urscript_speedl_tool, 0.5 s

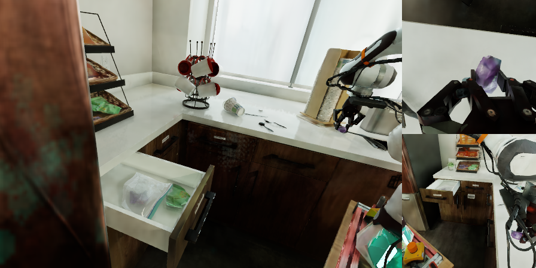R 760 300 902, 0 100 0, -98 0 22, 40. Camera 389, 5 42 91, 99 -12 0

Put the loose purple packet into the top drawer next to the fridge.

speedl(in_tool([-0.012, 0.119, 0.008, 0.00, 0.00, -0.17]), a=5)
rq_move(140)
